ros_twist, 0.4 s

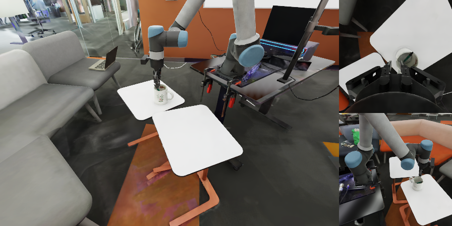R 484 -145 151, 4 3 -100, -65 -76 -5, 27. Camera 888 577 607, -43 -64 -63, -83 56 0

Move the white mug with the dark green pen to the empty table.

twist: {linear: {x: -0.002, y: -0.001, z: 0.002}, angular: {x: 0.00, y: 0.00, z: 0.00}}
gripper: {position: 0.026}
